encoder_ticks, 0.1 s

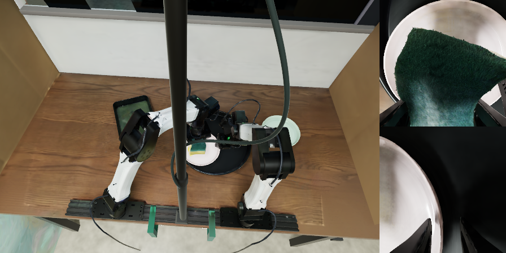R joints 6 100 49 -23 -21 -1, 325 -154 21, 21 38 -90, 24 -91 -33, 28. L joints -44 121 101 -66 3 -64, 303 -45 88, 1 -6 -100, 36 -93 6, 55. Camera -189 -23 923, 56 1 -83, 6 -100 2
2117,3190,2609,1789,1807,2034,28,1551,3430,3192,1296,2079,1317,55

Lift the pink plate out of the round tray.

2116,3193,2610,1788,1799,2036,0,1549,3428,3188,1300,2077,1315,15
